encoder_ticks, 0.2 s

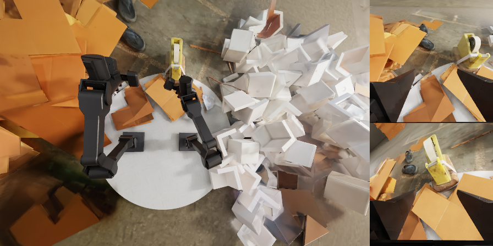R joints 20 75 54 -19 3 35, 368 -82 232, 75 20 -64, -12 -90 -42, 86. L joints 0 71 74 -45 1 0, 353 196 328, 76 -2 -66, -1 -100 2, 86. Camera 71 -11 867, 9 -19 -98, 1 -98 19
2271,2900,2662,1836,2087,2450,86,2047,2851,2890,1541,2059,2044,86

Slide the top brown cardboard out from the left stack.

2350,2922,2573,1965,2093,2605,86,2047,2851,2890,1541,2059,2044,86
